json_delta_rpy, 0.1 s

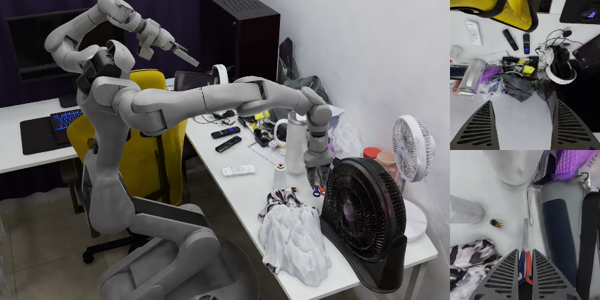R 650 -192 69, 11 0 -99, 97 -23 11, 26. L 345 338 419, 78 1 -63, -1 100 0, 118. Camera -242 -1443 1252, 32 76 -56, 92 -38 0

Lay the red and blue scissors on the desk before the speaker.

{"right": {"position": {"x": 2.2, "y": 0.5, "z": -9.5}, "rotation": {"roll": 0.1, "pitch": -0.2, "yaw": 0.6}, "grip": 0.00}}
